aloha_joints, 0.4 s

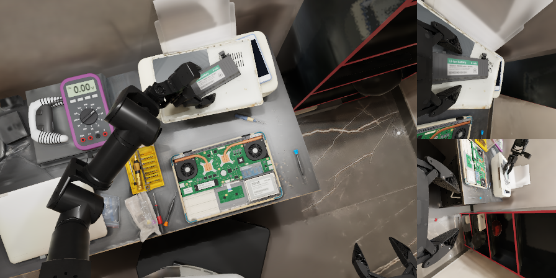R joints 32 -7 -59 -139 -2 44 79, 268 -429 197, 74 35 -57, 40 -92 -5, 92. L joints -33 26 -26 -96 7 58 -34, 613 122 126, 56 -48 -67, -71 -70 -9, 87. Camera 287 20 1142, 14 5 -99, 25 -97 -2
[-0.580, 0.448, -0.450, -1.675, 0.116, 1.013, -0.602, 0.94, 0.552, -0.118, -1.028, -2.424, -0.043, 0.764, 1.377, 1.00]

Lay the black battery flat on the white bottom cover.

[-0.597, 0.470, -0.435, -1.738, 0.127, 1.082, -0.623, 1.00, 0.552, -0.118, -1.028, -2.424, -0.043, 0.764, 1.377, 1.00]
